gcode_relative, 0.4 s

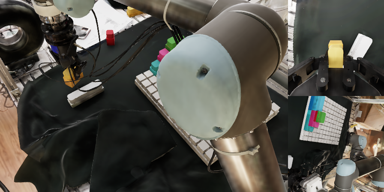R 726 190 65, -1 0 -100, -95 -32 1, 32. Camera 133 387 716, 45 -40 -80, -65 -76 2

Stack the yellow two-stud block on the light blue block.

G91 G1 X-11.9 Y-147.1 Z32.9 A0.0 B-0.2 C-7.6 S0.2
